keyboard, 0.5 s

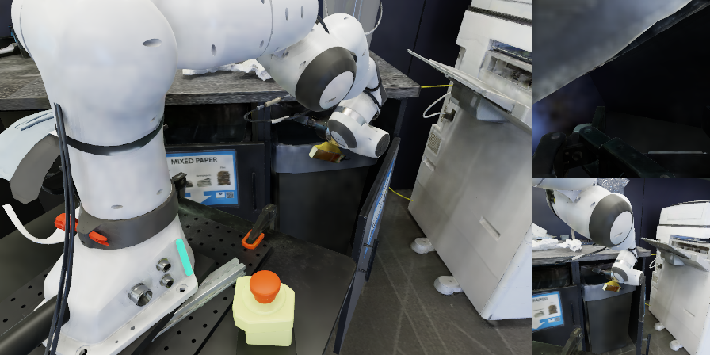R 119 482 1085, -57 13 81, -76 -45 -47, 87. Camera 339, 0 56 83, 100 0 0

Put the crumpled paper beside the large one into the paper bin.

> a1
